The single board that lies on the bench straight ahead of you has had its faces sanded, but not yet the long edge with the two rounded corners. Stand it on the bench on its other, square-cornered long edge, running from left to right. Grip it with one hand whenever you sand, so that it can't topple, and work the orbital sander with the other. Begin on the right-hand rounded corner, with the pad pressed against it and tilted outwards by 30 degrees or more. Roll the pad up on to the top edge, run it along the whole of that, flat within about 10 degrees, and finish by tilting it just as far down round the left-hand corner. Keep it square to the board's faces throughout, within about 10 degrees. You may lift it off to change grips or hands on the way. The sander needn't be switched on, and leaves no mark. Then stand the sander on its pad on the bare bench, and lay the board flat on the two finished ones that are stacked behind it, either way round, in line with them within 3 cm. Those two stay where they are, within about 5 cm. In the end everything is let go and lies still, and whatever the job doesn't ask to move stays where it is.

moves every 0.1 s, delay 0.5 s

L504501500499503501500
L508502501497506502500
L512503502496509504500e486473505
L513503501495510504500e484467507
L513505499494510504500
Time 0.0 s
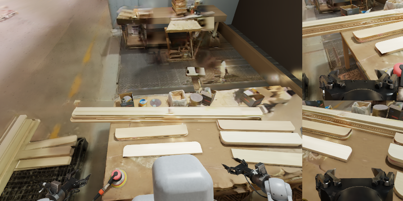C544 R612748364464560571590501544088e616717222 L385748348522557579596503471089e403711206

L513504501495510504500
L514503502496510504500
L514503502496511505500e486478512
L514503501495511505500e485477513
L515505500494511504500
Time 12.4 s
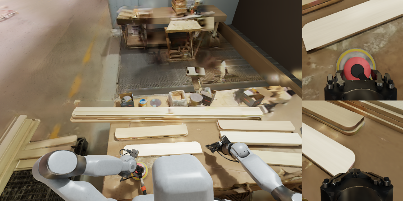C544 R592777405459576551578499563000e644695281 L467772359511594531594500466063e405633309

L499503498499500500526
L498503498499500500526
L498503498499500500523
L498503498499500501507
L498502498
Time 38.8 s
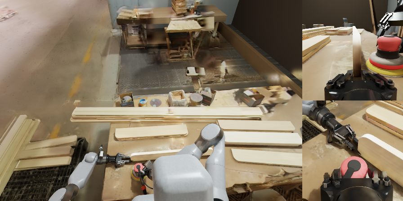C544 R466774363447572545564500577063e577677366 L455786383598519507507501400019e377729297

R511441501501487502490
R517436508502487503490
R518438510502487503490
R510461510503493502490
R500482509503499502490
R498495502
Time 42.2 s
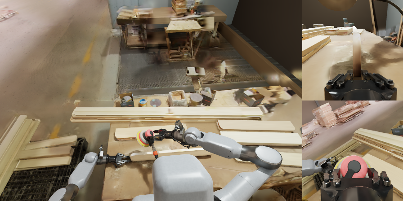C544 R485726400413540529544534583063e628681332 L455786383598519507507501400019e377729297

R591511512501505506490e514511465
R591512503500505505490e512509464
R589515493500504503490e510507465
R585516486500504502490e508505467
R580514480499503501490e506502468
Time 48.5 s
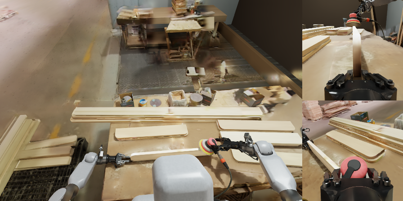C544 R594747396422548540553518583063e644697276 L455786383598519507507501400019e377729297

R508496499499500501490
R508497500
R504499501
R502499502
R502499502
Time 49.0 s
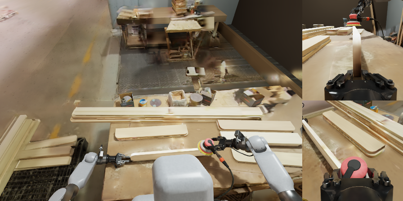C544 R589748395433564538552503586063e644697275 L455786383598519507507501400019e377729297

R502499502
R502499502
R502499502
R502499501
R501499501
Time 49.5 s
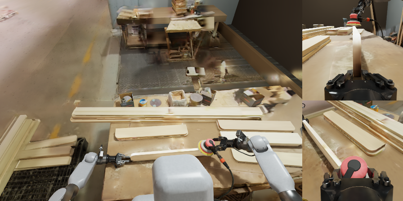C544 R591748395432563537552505586062e644697275 L455786383598519507507501400019e377729297

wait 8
R494498499500495499490
R488498497499489498490
R485497498499489499490
R485497499500490501490
R486498499501491501490
R484499498501491501490
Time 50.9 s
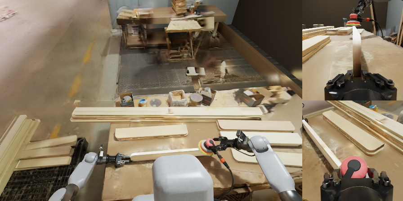C544 R592748395433564538552505585062e644697275 L455786383598519507507501400019e377729297

R485500497501492501490
R486501498501491502490
R485501497501490503490 Le498494503
R483501497500490503490 Le498493503
R488501498500493502490
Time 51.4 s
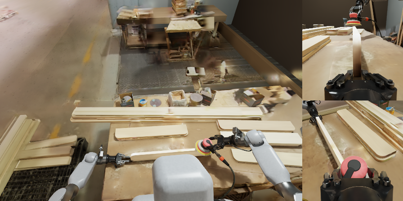C544 R585747394428564525535504594062e644696284 L455786383598519507507501400019e377729297

R488501498500495502490
R487501498500496502490
R483501497499495501490
R482500496500494501490
R482500496500494501490
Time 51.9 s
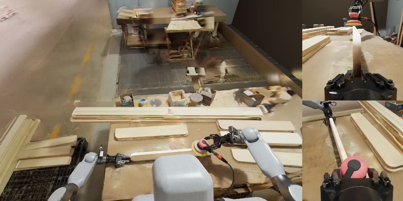C544 R578747393422561514520502598063e644695291 L455786383598519507507500400019e376728298

R483500496500495501490
R482500496500495502490
R485500497499496502490
R486500497
R484500497 Le499495503
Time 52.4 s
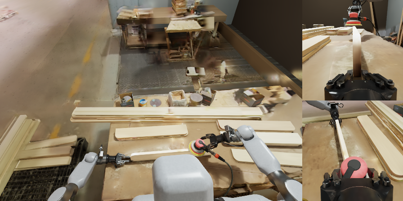C544 R572747393421560509512501599062e643695296 L455786383598519507507501400019e376728298

R482500496 Le499494503
R481500496500499502490
R482500496
R483500496
R482500495
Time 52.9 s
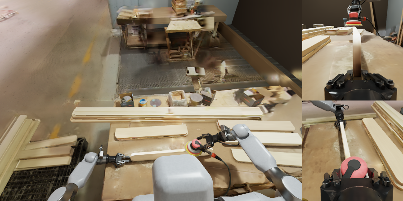C544 R566747392420559505507501600062e643694299 L455786383598519507507501400019e376727298

R485500496499499501490
R485499496
R484500497499499502490
R482499495
R482500495
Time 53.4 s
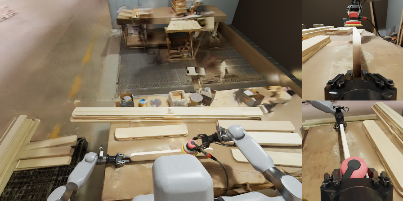C544 R558747392419558506507501600062e643694300 L455786383598519507507501400019e376726298

R482500496
R481500496499499502490
R482500495
R486500495
R486500495
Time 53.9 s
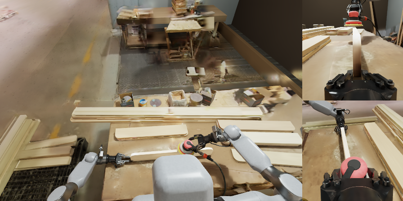C544 R551747391418557505507501600062e642694302 L455786383598519507507501400019e376726299

R484500496
R482499496499499502490
R482499495 Le499495503
R483500496 Le499495503
R482500495
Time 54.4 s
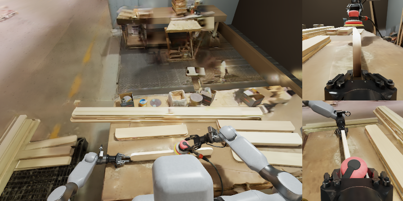C544 R544747391417556505507502600062e642694304 L455786383598519507507501400019e376726299

R482500495
R486500495499499502490
R486500496
R485500496
R482500495
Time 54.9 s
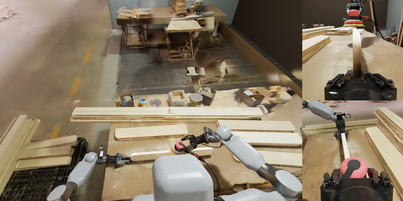C544 R537747391417555505507502600062e641694306 L455786383598519507507501400019e376725299

R482500494500499502490
R483500495
R483500495
R482499495
R485499495499498501490
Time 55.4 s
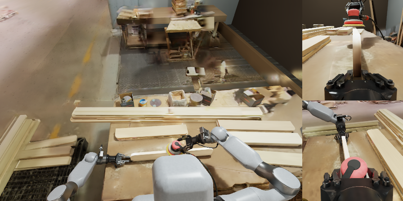C544 R530747390416554505507502600062e640694309 L455786383598519507507501400019e376725299

R486499495
R485500496499499502490
R483499496
R482499495
R482499495
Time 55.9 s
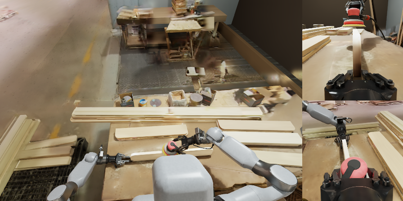C544 R522747389415553505507502600062e639694312 L455786383598519507507501400019e376725299

R483499495500499502490
R483499495
R486499495
R485499495
R484499496
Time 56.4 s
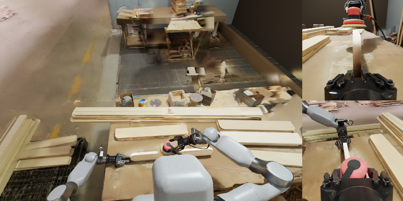C544 R516747389415552504507503600062e638694316 L455786383598519507507501400019e376725299

R482498495499499502490
R482498494
R483498495
R483498495
R482498495500499502490
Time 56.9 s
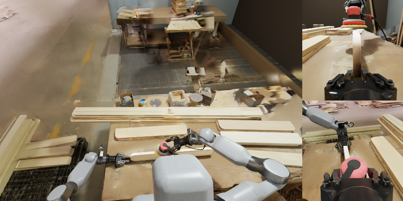C544 R509747389414551505507502600063e636694320 L455786383598519507507501400019e376725299

R486498496
R486498495
R484498496
R482498495
R482498495500499502490
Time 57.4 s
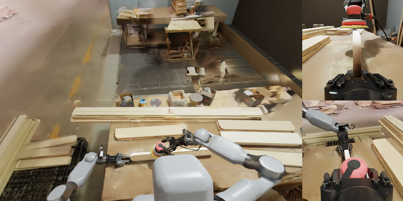C544 R502747388413550504507503600062e634694324 L455786383598519507507501400019e376725299

R482498495
R483498495
R483498495 Le499496503
R486497495500499502490 Le499495503
R485497495
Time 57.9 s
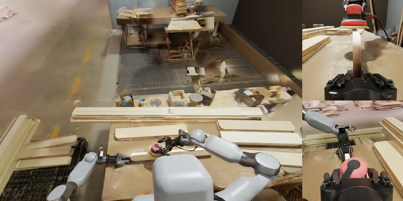C544 R495747388413549504507503600062e632695328 L455786383598519507507501400019e376725299

R484497496
R482498495
R483498496500499502490
R483497495e491496511
R483497495e491495511
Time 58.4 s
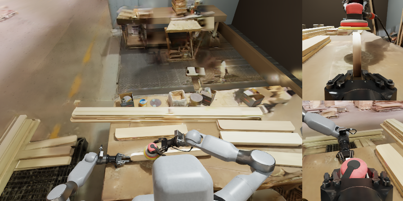C544 R488747387412547504507503600062e629695333 L455786383598519507507500400019e375724300

R483498496500499502490
R486498496
R486499496
R485498497
R483498496
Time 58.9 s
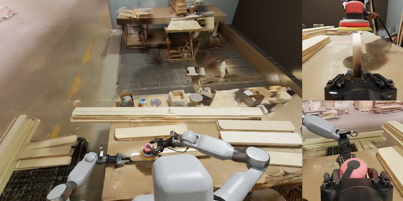C544 R481747386411546504507504600062e625695338 L455786383598519507507501400019e375724300

R483497496500499502490
R483497496
R483497497e489496510
R483497497e488495510
R487497497500500502490
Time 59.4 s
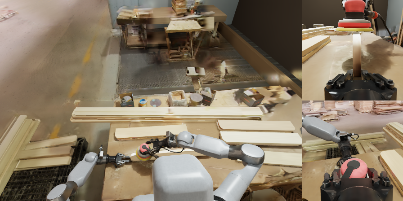C544 R474747386411545504506504600062e621695342 L455786383598519507507501400019e375723300

R487498497
R485499496
R482497495
R483497496500499502490
R483497497
